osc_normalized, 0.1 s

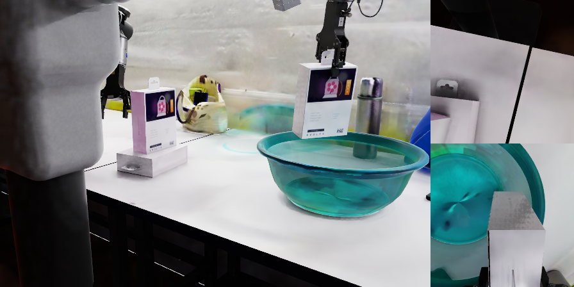R 493 -309 280, 12 12 -99, 60 78 17, 50. L 339 246 137, -30 -19 -94, -29 95 -10, 69. Camera -368 -654 333, 77 59 -25, 61 -80 0

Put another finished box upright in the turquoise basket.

[-0.019, -0.030, -0.026, -0.005, 0.002, 0.028, 0.74, 0.000, 0.000, 0.000, 0.000, 0.000, 0.000, -1.00]
